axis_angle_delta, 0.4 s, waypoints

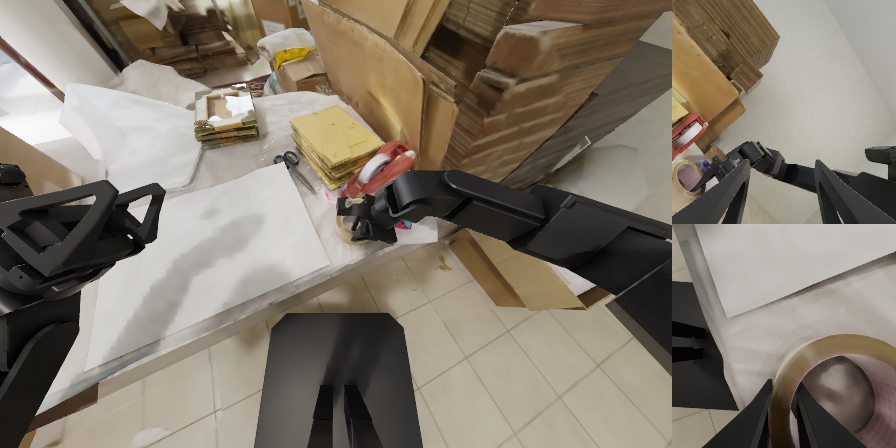R 420 -29 38, -2 50 -87, 100 7 1, 17. L 345 235 281, 51 -77 37, -64 -5 77, 49. Base. Camera 217 24 438, 50 -1 -86, 0 -100 2

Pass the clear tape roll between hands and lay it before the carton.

right position: -0.5 0.3 1.1; rotation: 0.81 0.58 0.07 4.2; gripper: 0.0
left position: 0.0 0.0 0.0; rotation: -0.77 0.03 0.64 0.1; gripper: 5.0
base: 0.0 0.0 0.0
